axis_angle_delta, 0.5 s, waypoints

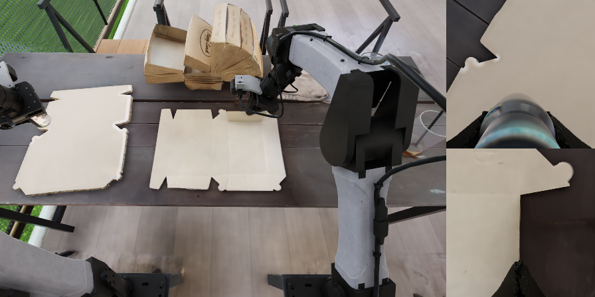R 462 -71 51, -3 42 -91, 100 1 -3, 2. L 382 480 136, 39 27 -88, 56 -83 0, 40. Camera 56 8 552, 49 0 -87, 1 -100 0

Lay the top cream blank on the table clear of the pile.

right position: -0.5 -0.1 0.1; rotation: -0.17 0.95 -0.27 0.8; gripper: 0.0
left position: 0.1 -0.1 -0.1; rotation: -0.47 0.59 -0.65 0.5; gripper: 2.9
